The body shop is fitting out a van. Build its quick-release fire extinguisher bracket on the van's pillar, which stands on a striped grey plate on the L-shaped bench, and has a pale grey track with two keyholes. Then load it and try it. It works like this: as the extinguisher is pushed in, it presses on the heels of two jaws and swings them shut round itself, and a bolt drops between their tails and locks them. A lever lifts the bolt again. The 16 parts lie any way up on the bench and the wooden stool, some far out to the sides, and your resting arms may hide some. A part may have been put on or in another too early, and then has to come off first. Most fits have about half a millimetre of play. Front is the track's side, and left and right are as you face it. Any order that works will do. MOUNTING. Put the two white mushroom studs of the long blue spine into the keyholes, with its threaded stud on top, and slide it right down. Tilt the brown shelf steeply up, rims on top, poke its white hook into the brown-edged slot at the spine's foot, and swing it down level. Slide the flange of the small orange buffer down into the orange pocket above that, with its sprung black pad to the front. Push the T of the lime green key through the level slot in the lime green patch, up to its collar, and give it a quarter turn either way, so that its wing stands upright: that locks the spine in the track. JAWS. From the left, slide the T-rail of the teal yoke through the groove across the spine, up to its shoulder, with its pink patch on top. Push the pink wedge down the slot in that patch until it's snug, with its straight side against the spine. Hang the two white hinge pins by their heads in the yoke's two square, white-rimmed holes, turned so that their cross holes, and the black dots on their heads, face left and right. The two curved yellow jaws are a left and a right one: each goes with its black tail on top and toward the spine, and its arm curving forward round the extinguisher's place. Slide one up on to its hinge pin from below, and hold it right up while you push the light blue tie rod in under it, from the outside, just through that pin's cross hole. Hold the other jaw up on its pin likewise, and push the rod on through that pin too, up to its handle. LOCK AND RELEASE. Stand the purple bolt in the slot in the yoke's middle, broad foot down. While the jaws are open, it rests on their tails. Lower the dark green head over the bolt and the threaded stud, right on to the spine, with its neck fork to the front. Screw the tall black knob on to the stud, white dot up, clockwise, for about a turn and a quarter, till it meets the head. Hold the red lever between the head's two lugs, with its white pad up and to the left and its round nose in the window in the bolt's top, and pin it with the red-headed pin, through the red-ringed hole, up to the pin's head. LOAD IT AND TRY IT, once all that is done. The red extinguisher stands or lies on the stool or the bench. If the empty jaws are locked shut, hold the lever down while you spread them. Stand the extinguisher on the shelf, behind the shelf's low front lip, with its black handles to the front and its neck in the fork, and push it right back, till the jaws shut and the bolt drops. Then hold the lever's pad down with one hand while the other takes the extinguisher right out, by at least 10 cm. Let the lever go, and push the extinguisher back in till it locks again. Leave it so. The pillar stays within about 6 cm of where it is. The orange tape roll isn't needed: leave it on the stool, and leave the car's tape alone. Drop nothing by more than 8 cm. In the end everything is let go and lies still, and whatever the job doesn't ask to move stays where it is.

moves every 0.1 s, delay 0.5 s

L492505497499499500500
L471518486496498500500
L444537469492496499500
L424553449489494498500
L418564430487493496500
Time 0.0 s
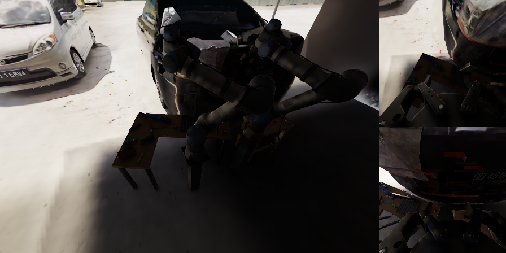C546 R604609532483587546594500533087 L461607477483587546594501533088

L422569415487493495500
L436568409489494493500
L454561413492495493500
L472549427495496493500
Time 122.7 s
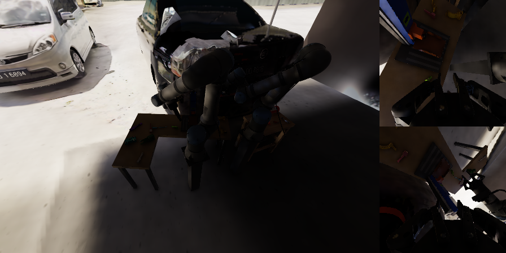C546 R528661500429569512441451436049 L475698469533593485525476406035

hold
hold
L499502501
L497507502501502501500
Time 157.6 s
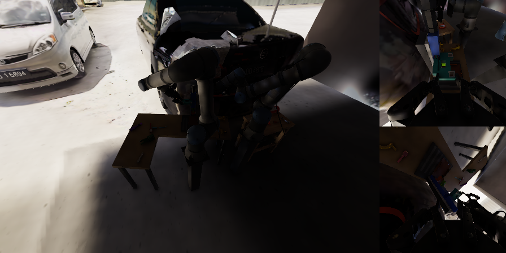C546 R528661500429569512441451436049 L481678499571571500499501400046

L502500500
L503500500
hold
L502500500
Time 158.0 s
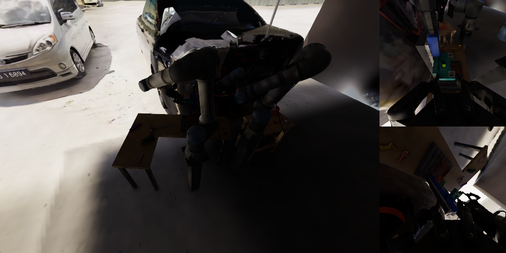C546 R528661500429569512441451436049 L481678499571571501501501400046

L502500500
L502500500
L503500501
L502500501
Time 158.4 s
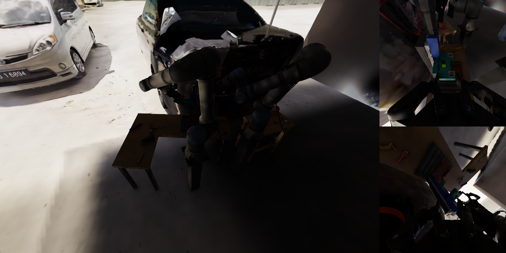C546 R528661500429569512441451436049 L482678499571571501501501400046

L503500500
L502500500499502501490
L502500500499503501490
L501500500499503501490
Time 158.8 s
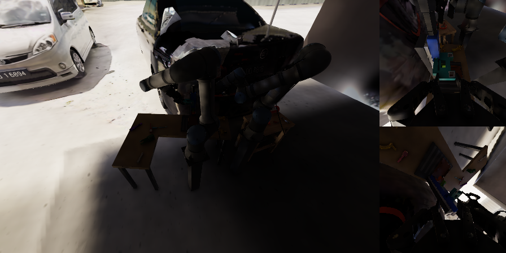C546 R528661500429569512441451436049 L483678499571571501501501400046

L502501499
L503501499500499500490
L503501500501496500490
L503500500502493498490
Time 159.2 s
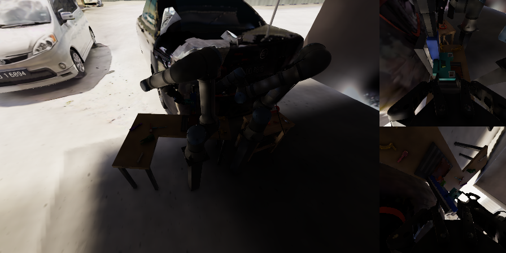C546 R528661500429569512441451436049 L484678499570571500500500400046

L502500501502495498490
L502499501501501498490
L501500501499506500490
L501500499498509500490
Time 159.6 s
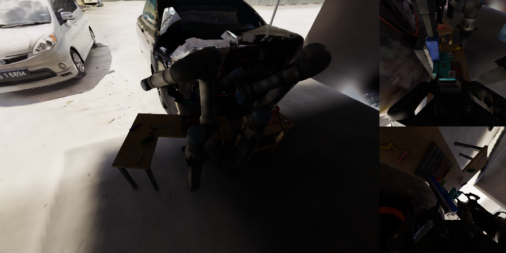C546 R528661500429569512441451436049 L485678499570572499499500400046

L502501498498505500490
L503501498499499499490
L504501500500493499490
L503500501501492499490
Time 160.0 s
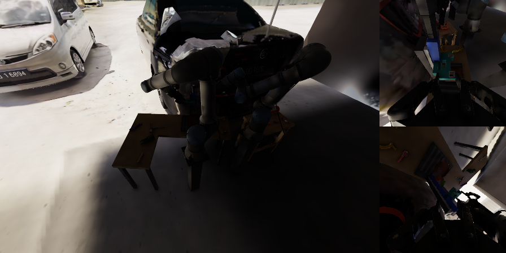C546 R528661500429569512441451436049 L486678499571570503502502400046

L502499502501497499490
L500500500500500500490
L500500500500500500490
hold
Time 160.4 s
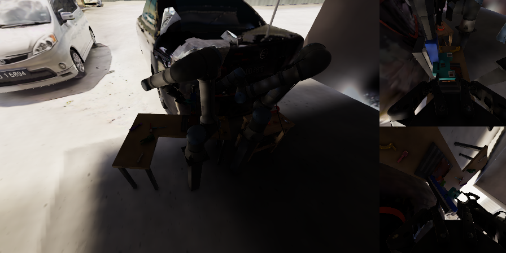C546 R528661500429569512441451436049 L487678499571570500500500400046

hold
hold
hold
L500500500
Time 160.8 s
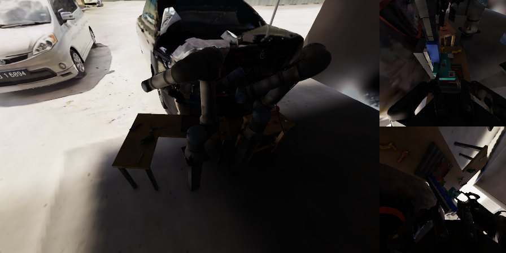C546 R528661500429569512441451436049 L487678499572570502503500400046

L501500500
L503500500
L503500500
L504500500
L503500500
L504500500
L503500500
L503500500
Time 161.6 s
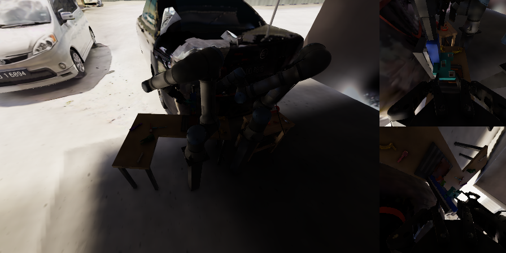C546 R528661500429569512441451436049 L488678499572570503504500400046

L503500500
L504500500
L503500500
L503500500
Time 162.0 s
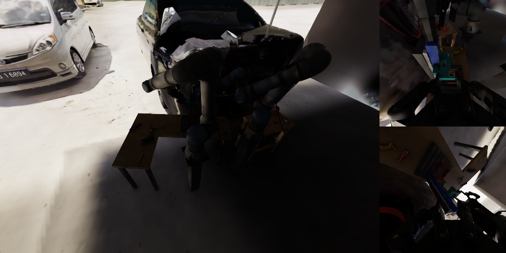C546 R528661500429569512441451436049 L489678499572570503504500400046

L503500500
L504500500
L502500500
L502500500
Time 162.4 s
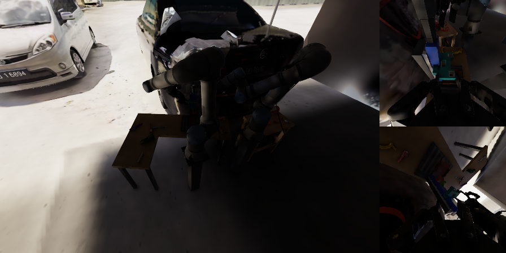C546 R528661500429569512441451436049 L490678499572570503504500400046

L502500500
L503500500
L503500500
L503500500
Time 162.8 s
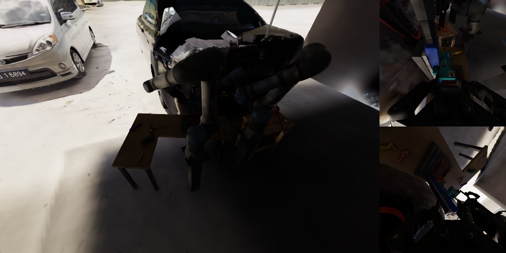C546 R528661500429569512441451436049 L491678499572570503504500400046

L503500500
L503500500
L502500500
L502500500
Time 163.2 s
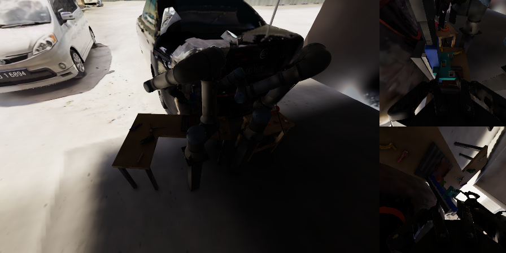C546 R528661500429569512441451436049 L491678499572570503504500400046

L503500500
L503500500
L503500500
L502500500
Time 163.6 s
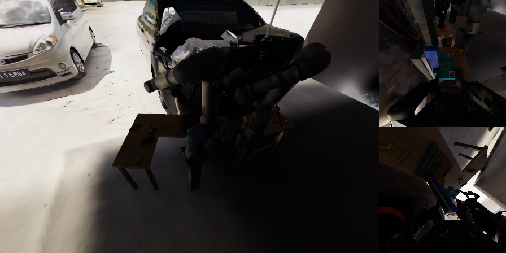C546 R528661500429569512441451436049 L492678499572570503504500400046

L502500500
L502500499
hold
hold
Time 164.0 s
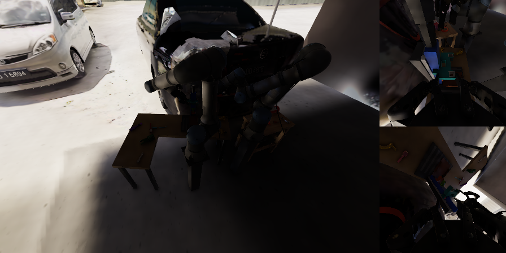C546 R528661500429569512441451436049 L493678499572570503504500400046

hold
hold
L501500500500500500526
L501500500500500500526
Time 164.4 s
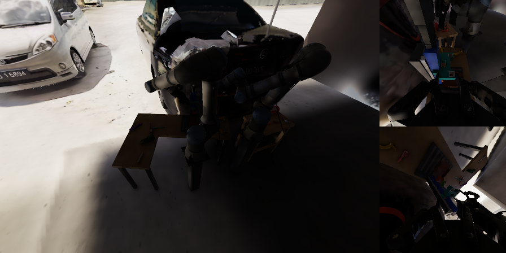C546 R528661500429569512441451436049 L494678499572570503504501400046

L501500500500500500526
L500500500500500500521
L500500500500500500507
hold
hold
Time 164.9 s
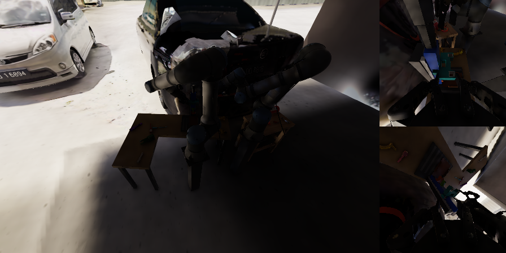C546 R528661500429569512441451436049 L494678499572570503504501400049

hold
hold
hold
hold
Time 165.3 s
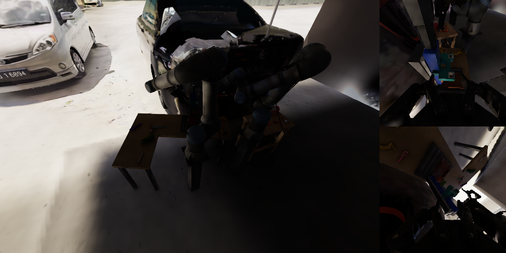C546 R528661500429569512441451436049 L494678499572570503504501400072

hold
L490490500
L480481499
L471473499
L472474499
L482483500
L492493500
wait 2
R500502500501500500500
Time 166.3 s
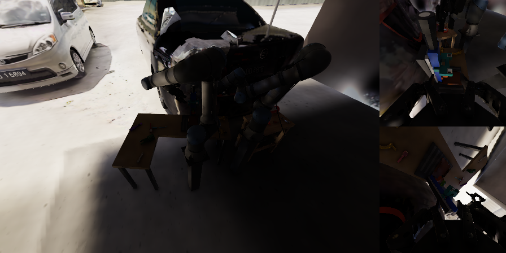C546 R528661500429569512441451436049 L487671498572570503504501400072

R500506500503498498500
R499513499505495495500
R499520497508492492500
R498526496510489489500
R499532495512486487500
R501536495514483484500
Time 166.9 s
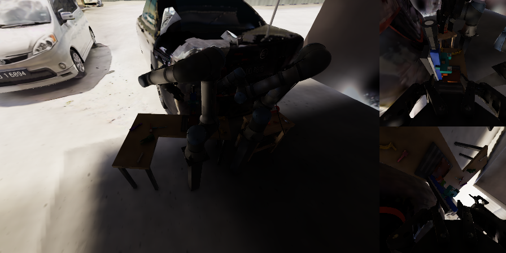C546 R528661500429569513441451436049 L484668498572570503504501400072

R502539494516480483500
R504542493517477481500
R506545492517474480500
R509545492517472478500
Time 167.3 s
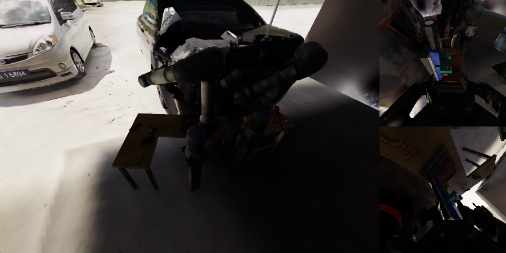C546 R528669499435575513444464425049 L484668498572570503504501400072

R511545492518470477500
R513543493518468476500
R515541493517466476500
R517539494516465475500
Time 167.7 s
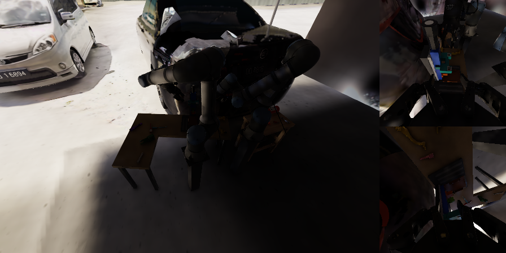C546 R529683496449585514461492408049 L484668498572570503504501400072

R517536495515465475500
R518533497514465475500
R518529498513466475500
R518525499512466475500
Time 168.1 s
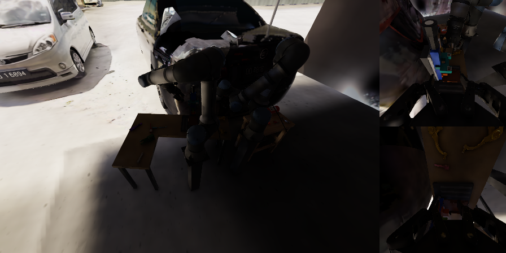C546 R533699494469593519500520402049 L484668498572570503504501400072

R516521500511468476500
R515517501509470478500
R513514502508473479500
R511511502507476481500
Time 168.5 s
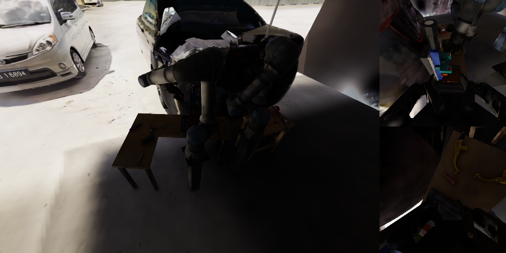C546 R539712492489595528549529418049 L484668498572570503504501400072

R509509502506479484500
R507506502504483487500
R506505502503488490500
R503503501502493494500
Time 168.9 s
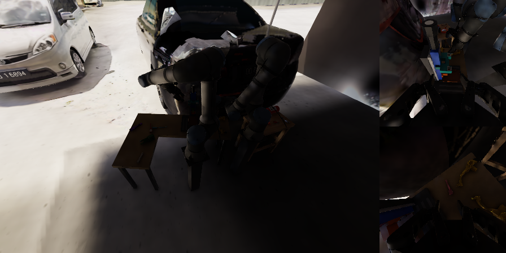C546 R545719492504592539584519449049 L484668498572570503504501400072

R501501500501497498500
hold
hold
hold
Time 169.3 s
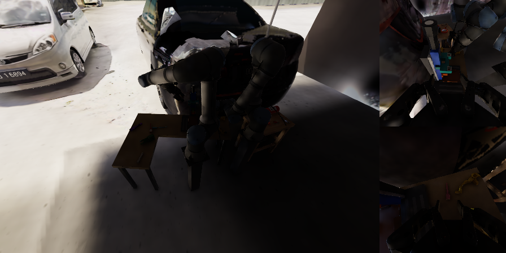C546 R548722493510588547596503473049 L484668498572570503504501400072

hold
R500500500500500500480
R500500500500500500480
R500500500500500500481
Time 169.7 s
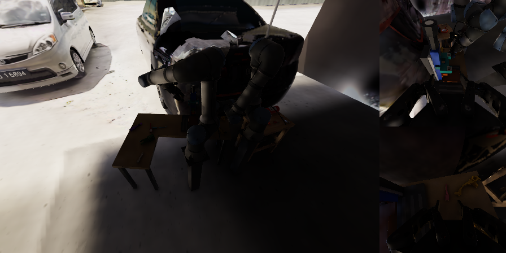C546 R549722493511587549597500477049 L484668498572570503504501400072

hold
hold
hold
hold
hold
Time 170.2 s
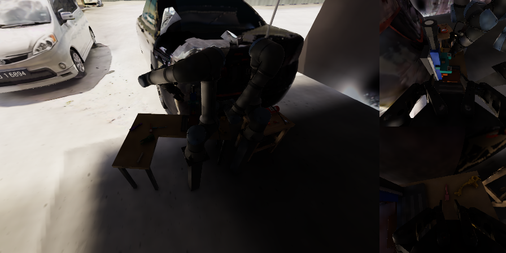C546 R549722493511587549597500477029 L484668498572570503504501400072

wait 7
R499508504
R500524513
R504538522
R507535521
R505519511
R502506503
hold
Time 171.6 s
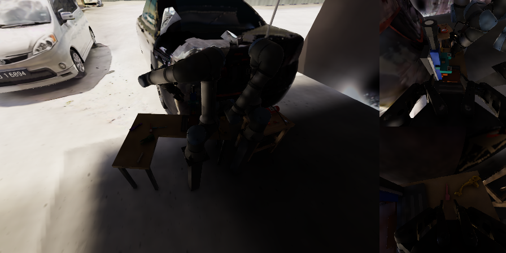C546 R548724494511587549597501477029 L484668498572570503504501400072

hold
hold
hold
R500500500500500500470
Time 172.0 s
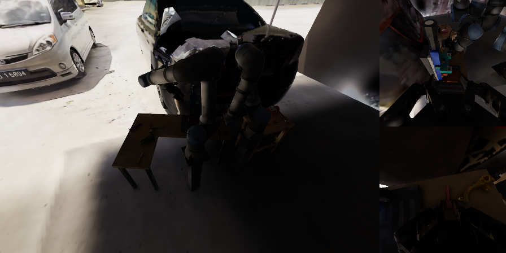C546 R550734500511587549597501477029 L484668498572570503504501400072

R500500500500500501470
R500500500500500501471
R500500500500500500486
R500500500500500500486
R500500500500500500486
hold
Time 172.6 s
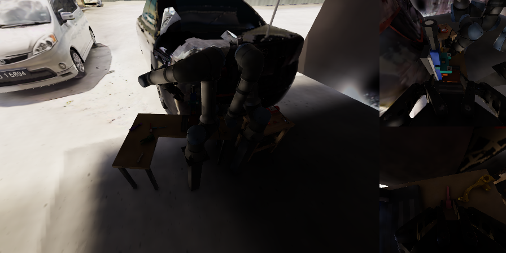C546 R550734500511587549597501477021 L484668498572570503504501400072

hold
hold
hold
R500488500
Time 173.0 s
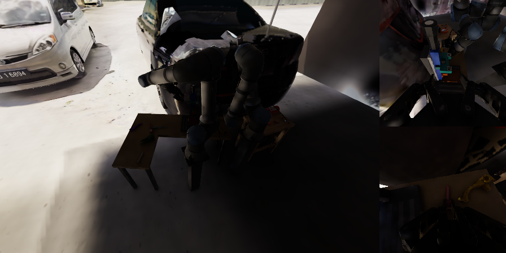C546 R550734500511587549597501477014 L484668498572570503504501400072

R501476500
R500466500
R499466500
R499478500
R499490500
R500500501
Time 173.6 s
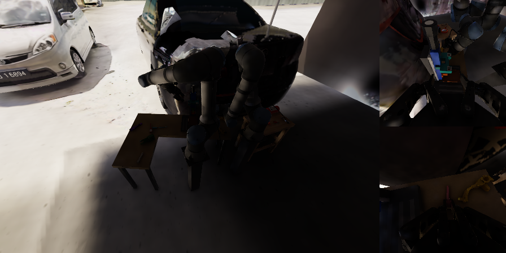C546 R550732500511587549597501477014 L484668498572570503504501400072

hold
R498499500499502502490
R492495497494507508490
R483488494488516516490
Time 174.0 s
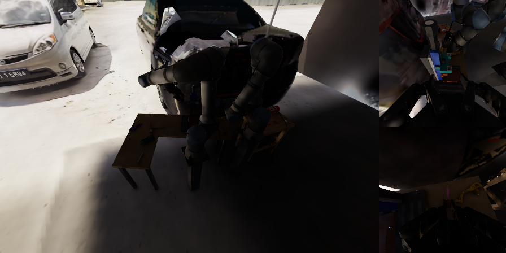C546 R550722500511587549597501477014 L484668498572570503504501400072

R473477493482523523490
R464463494478528529490
R458446499476530533490
R455428504475531536490
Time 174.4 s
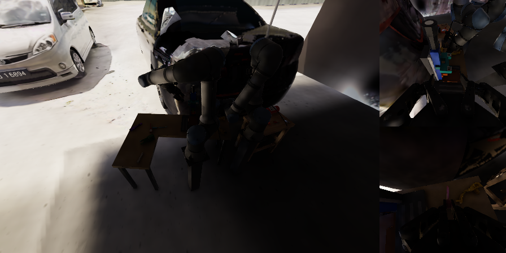C546 R550722500510587548597502475014 L484668498572570503504501400072

R458413510475529536490
R466403514477525536490
R476400516480520533490
R486407514485515529490
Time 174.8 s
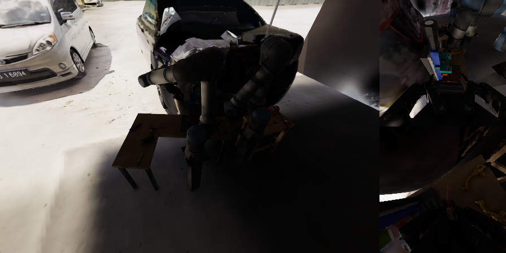C546 R540713497494596526582520446014 L484668498572570503504501400072

R493424511489511522490
R498451507493506514490
R500478503497503506490
R500494501
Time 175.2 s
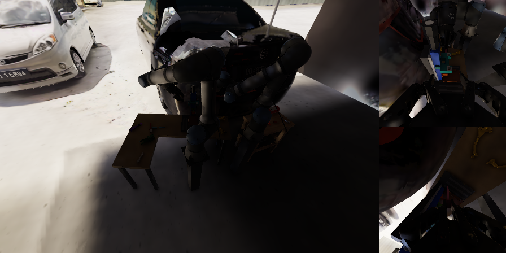C546 R526682501456590505546527416014 L484668498572570503504501400072

hold
hold
hold
R499500501499500501490
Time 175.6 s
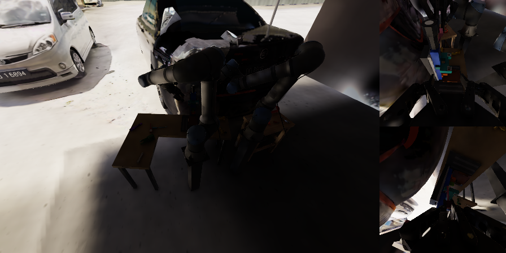C546 R523657504435576500528524407014 L484668498572570503504501400072

R495501502498502503490
R489503504496505506490
R484505505494508509490
R483507505493510511490
R484507505491510512490
R486507503490510513490
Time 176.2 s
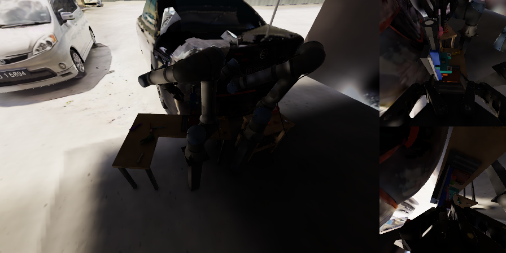C546 R523656505434575500527524407014 L484668498572570503504501400072

R488506502490509513490
R492505500490509512490
R495503499492507510490
R498503498493505508490
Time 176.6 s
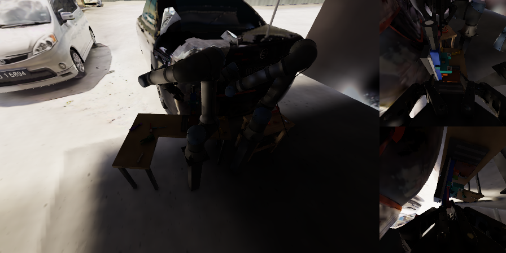C546 R516658507424565503513519403014 L484668498572570503504501400072

R499502499496503505490
R500502499497501502490
hold
hold
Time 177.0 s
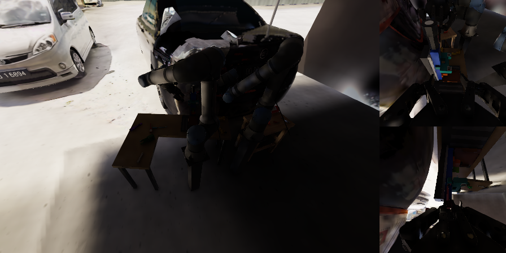C546 R513659507416554504501509400014 L484668498572570503504501400072

hold
hold
R500501500
R498503500
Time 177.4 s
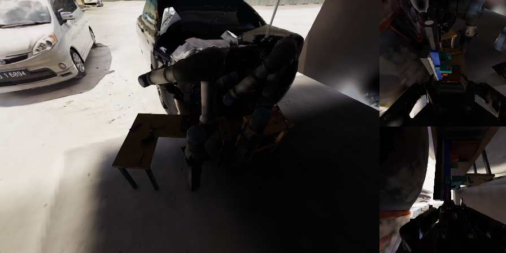C546 R512660507413549504497504400014 L484668498572570503504501400072

R498504500500500499490
R498502500
hold
hold
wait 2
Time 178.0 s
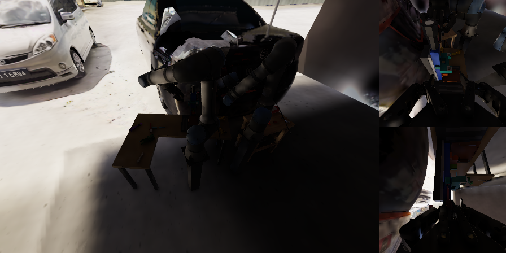C546 R512660507413550504497503400014 L484668498572570503504501400072

hold
R500501500
R500502500
R500503500
R500504500
R500505500
R500505500
R501507500
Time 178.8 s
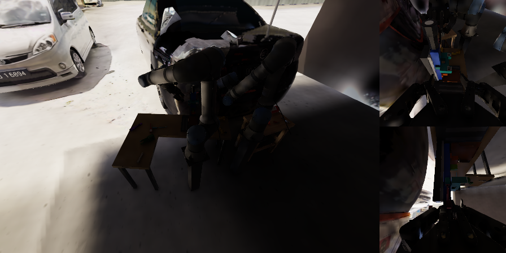C546 R512661507414550504498503400014 L484668498572570503504501400072

R501509500
R500511500
R500511500
R500508500
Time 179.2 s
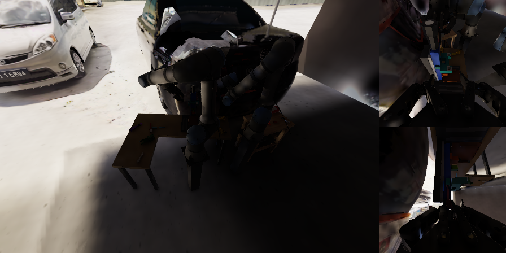C546 R512662507414550504498503400014 L484668498572570503504501400072

R501507500
R501506500
R501508500
R500506500
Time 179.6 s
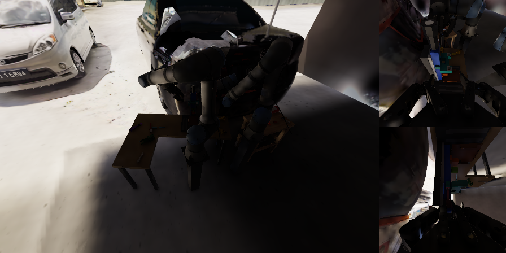C546 R512664507414550504498503400014 L484668498572570503504501400072

R500505500
R500505500
R501505500
R501506500
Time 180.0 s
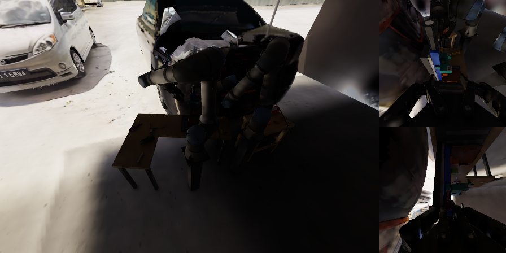C546 R512666507414550504498503400014 L484668498572570503504501400072

R501504500
R500505500
R501504500
R501505500
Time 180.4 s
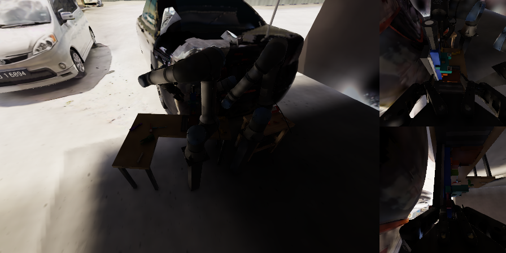C546 R512668507414550504498503400014 L484668498572570503504501400072

R501504500
R501504500
R501504500
R501504500
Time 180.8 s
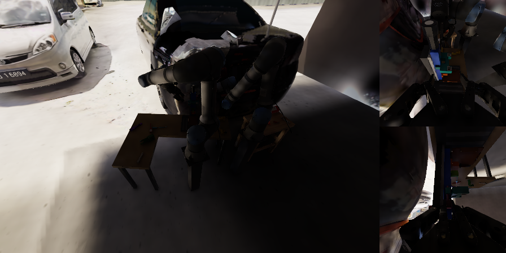C546 R512669507414550504498503400014 L484668498572570503504501400072

R501504500
R501504500
R501504500
R501504500500500501490
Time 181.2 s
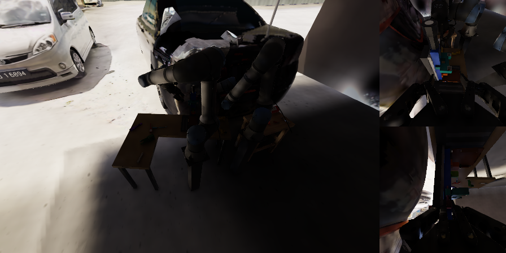C546 R511670507413550504498504400014 L484668498572570503504501400072

R501505500
R501505500
R502505500499501498490
R500500500500500500490
